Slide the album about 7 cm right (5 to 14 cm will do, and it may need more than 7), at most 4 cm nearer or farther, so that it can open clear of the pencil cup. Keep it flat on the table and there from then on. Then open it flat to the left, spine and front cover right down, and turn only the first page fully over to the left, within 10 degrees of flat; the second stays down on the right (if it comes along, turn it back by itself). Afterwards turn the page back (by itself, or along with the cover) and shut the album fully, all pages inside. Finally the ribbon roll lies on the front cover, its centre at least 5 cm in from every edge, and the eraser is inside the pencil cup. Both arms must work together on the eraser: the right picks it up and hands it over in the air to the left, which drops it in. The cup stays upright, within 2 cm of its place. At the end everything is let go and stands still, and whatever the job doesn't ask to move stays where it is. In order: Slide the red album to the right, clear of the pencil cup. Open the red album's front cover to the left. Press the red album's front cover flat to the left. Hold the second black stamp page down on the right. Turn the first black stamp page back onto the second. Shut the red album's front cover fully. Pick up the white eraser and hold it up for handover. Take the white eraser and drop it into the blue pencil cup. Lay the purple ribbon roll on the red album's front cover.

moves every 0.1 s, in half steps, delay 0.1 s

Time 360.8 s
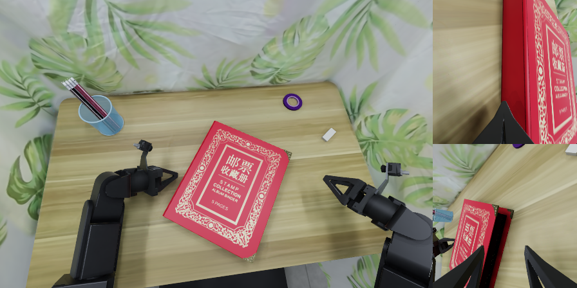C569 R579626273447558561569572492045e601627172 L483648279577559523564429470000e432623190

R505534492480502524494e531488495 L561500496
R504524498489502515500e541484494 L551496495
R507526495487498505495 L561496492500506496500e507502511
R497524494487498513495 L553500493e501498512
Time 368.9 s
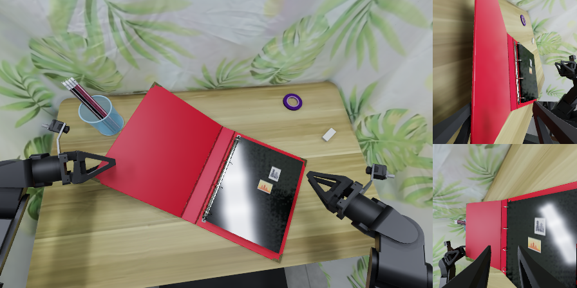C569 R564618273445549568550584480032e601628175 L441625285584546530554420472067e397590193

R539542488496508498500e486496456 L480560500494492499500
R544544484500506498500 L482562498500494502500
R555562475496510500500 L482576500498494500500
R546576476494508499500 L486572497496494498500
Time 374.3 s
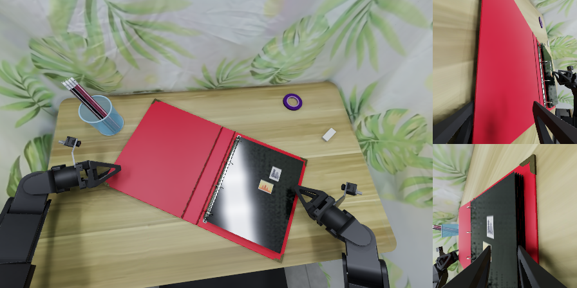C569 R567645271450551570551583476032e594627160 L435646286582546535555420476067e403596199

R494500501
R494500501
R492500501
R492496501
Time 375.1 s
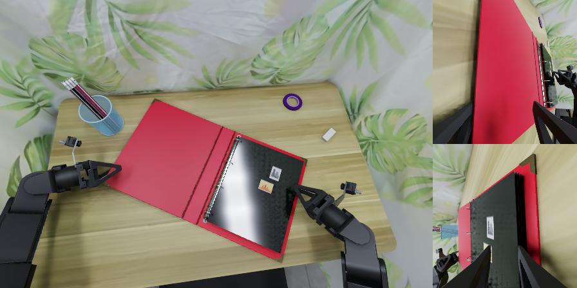C569 R565644272450551570550583475032e593628161 L435646286582546535555420476067e403596199

R489436505512500521500
R491424509514504521500
R487414511512502523500
R491438509511502513500
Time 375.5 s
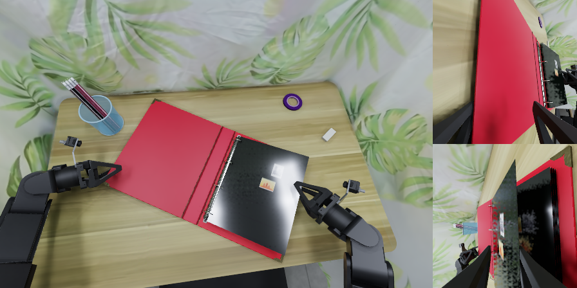C569 R561632272442538572535591480032e590629162 L435646286582546535555420476067e403596199

R503468506508502501500
R506494497
R508496499
R508496499
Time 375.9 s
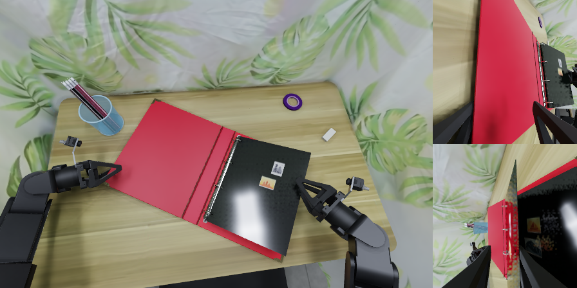C569 R560628273441535573534592482032e588629163 L435646286582546535555420476067e403596199

R508496499
R506496499
R504498498
hold
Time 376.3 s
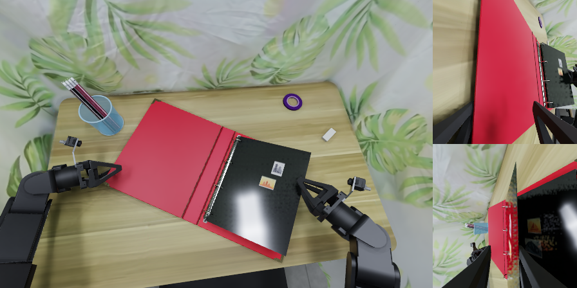C569 R561628273442535573534592483032e588629163 L435646286582546535555420476067e403596199

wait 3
R492486501500492502500
R483470504499484506500
R466436519502478504500
R451412527502474500500
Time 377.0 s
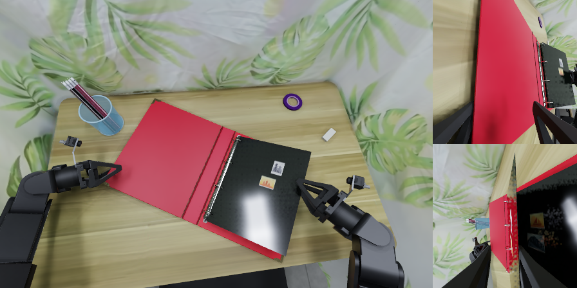C569 R559625273435537567532593480032e591630171 L435646286582546535555420476067e403596199

R428398533501474494500
R422402535495478487500
R406408535495474487500
R402418537495474485500
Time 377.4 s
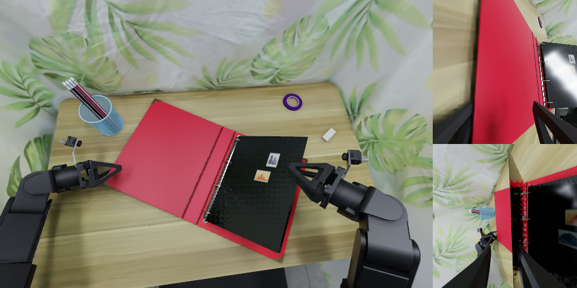C569 R545607280429545554540589479032e595629197 L435646286582546535555420476067e403596199

R408450533493478487506
R419474530493480487506
R429498527485484489500
R454504518489488491500
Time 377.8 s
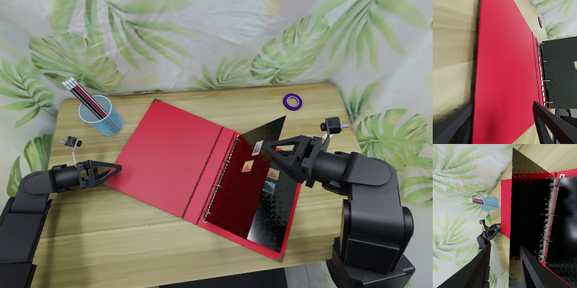C569 R529600285426553541549584479037e595621224 L435646286582546535555420476067e403596199

R454508524491490489500e500464564
R441522524483488486500e491458571
R433522530484484482500
R436522534482490474508
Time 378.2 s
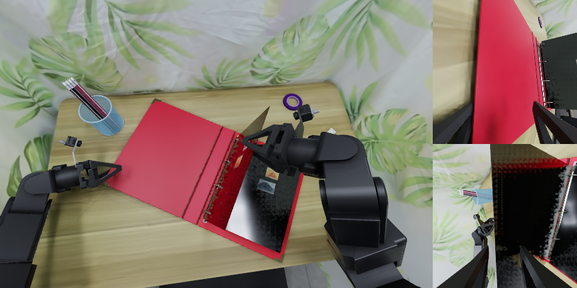C569 R520600290428561532557579477037e593613238 L435646286582546535555420476067e403596199

R427528527479492468508
R450514519490494477505
R454514520490496479505
R446528519482496474505
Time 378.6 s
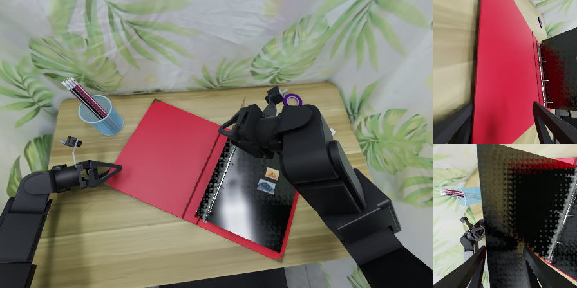C569 R510604294438575522569566471047e586601253 L435646286582546535555420476067e403596199

R443520525488496475500
R441520524488496477505
R442538520483496472505
R450540519483498472500
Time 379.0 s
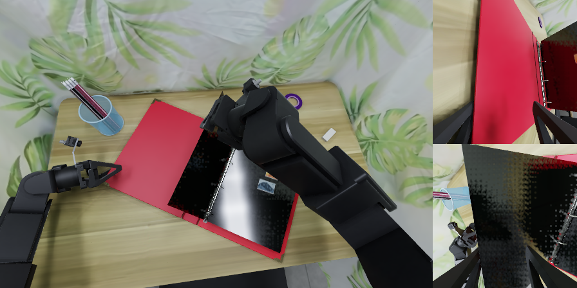C569 R498607299451586514580551468053e576591262 L435646286582546535555420476067e403596199

R452538521484500474505
R453548526485502470500
R460544518484500474500
R466540515486500477500
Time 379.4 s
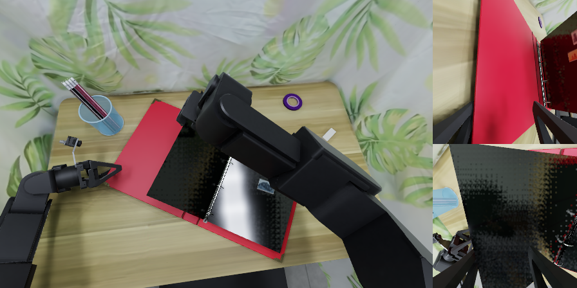C569 R488613302465593505587535465058e563582267 L436646286582546535555420476067e403596199

R472542517488500477500
R480504516497504490500e469456513
R485460509505506507500e501470512
R519426512520506520505
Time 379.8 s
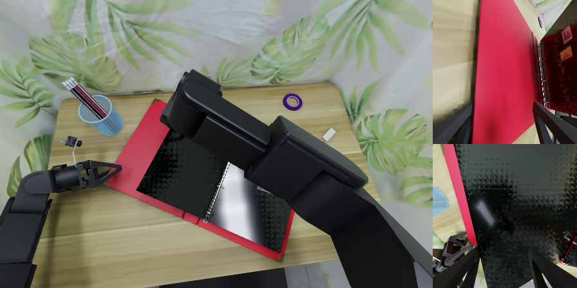C569 R483614303470595502589529464058e556579268 L436646286582546535555420475067e403596199

R540424502523508528505
R558456484519506530505
R554498459507500529500
R561496472512502523500
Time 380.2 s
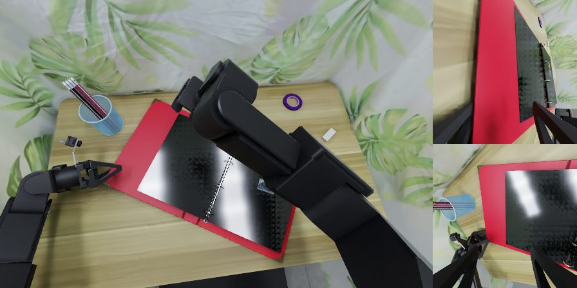C569 R492604302453587517580550465064e566588264 L436646286582546535555420476067e403596199

R570480485518506522500
R566480480518506524500
R563486476516504522500
R566488478514504521500e565552448
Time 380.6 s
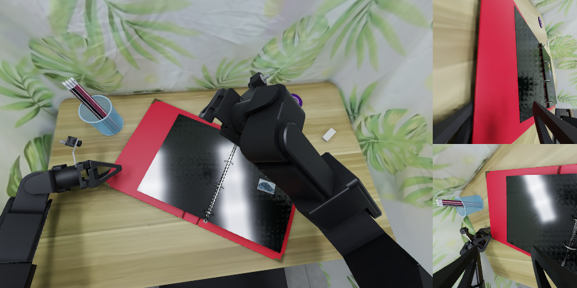C569 R505600300442576529569565469064e578601255 L436646286582546535555420476067e403596199

R570484479516504524500e564550444
R574484481518506520500
R569488477514506521505
R557490475512504521505
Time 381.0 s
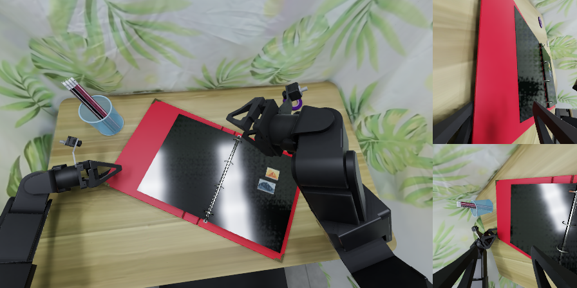C569 R518596296432562539558578476066e587611243 L436646286582546535555420476067e403596199

R556490483510506519500
R544494486507504513500
R535496489507504511500e528516464
R529498491505502509500e527512468
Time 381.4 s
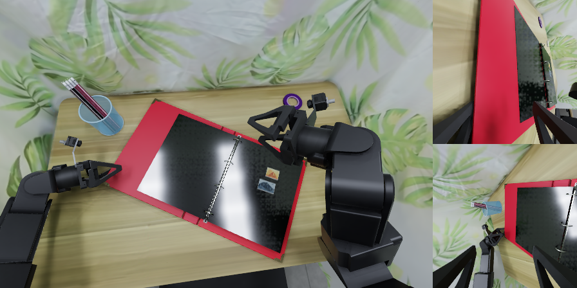C569 R526593294426551544547586480068e590618233 L436646286582546535555420476067e403596199

R533502491504504504500
R523502494504502504500
R517502492504502504500
R515504491502500504500
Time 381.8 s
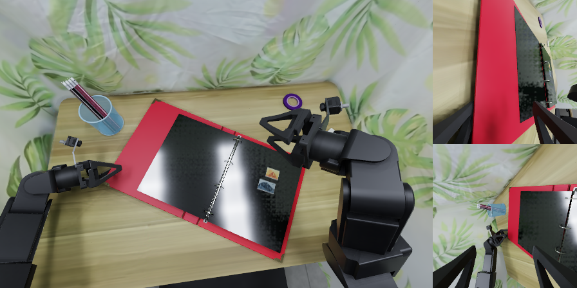C569 R531593293426547548544588482068e593620228 L436646286582546535555420476067e403596199

R513502491501500506500
R515504493
R509504493500500504500e515502487
R503504494
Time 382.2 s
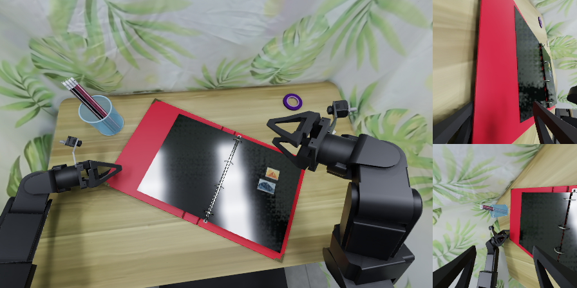C569 R533592292424543549540590484068e594621225 L436646286582546535555420476067e403596199

R506506497
R504508498
R502506498
R502508498
R502506500
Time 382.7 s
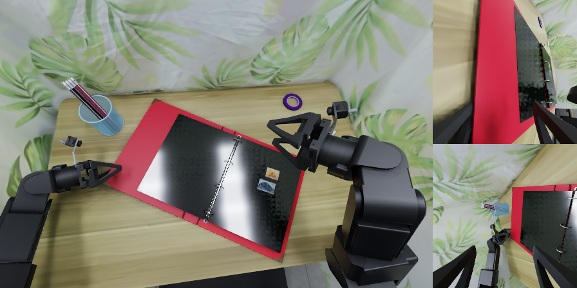C569 R533592292424543549541590484068e595621225 L436646286582546535555420476067e403596199

R502504500
hold
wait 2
L499480490500496500500
L498462478500494500500
